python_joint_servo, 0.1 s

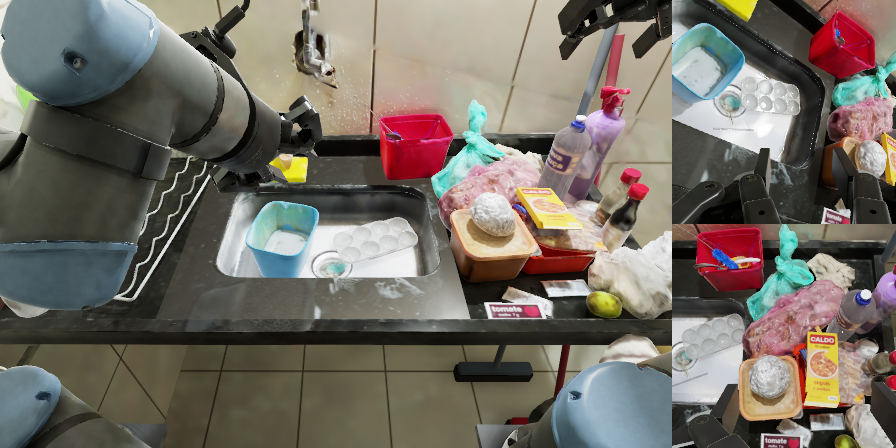R joints -72 -54 -112 -76 82 14, 376 -362 414, 49 1 -87, 2 -100 0, 87. L joints -117 -50 -137 -39 92 -54, 275 26 320, 64 -29 -71, 25 -80 54, 45. Camera -155 -36 613, 73 2 -68, 1 -100 -2
right.servo_j([-1.254, -0.939, -1.960, -1.318, 1.435, 0.241])
right.gripper.move(0.087)
left.servo_j([-2.040, -0.865, -2.397, -0.674, 1.609, -0.935])
left.gripper.move(0.045)

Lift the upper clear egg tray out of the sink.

right.servo_j([-1.241, -0.990, -1.959, -1.289, 1.438, 0.176])
